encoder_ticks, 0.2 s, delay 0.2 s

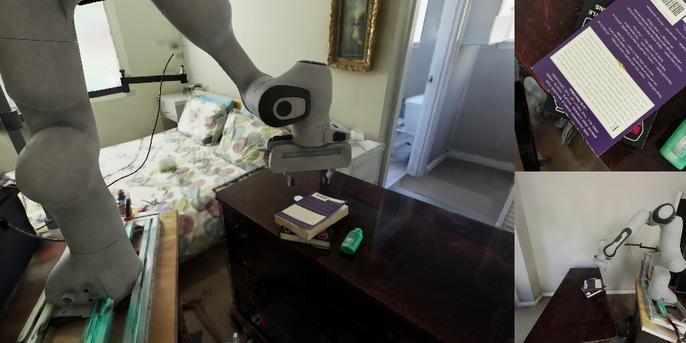R joints 11 7 -8 -136 1 143 -32, 506 31 208, 0 0 -100, 98 -17 0, 77. Camera 246 -538 557, 19 87 -46, 97 -24 -5
2174,2129,1962,505,2059,3673,1682,77

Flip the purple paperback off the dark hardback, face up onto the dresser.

2148,2238,1991,597,2073,3688,1477,77
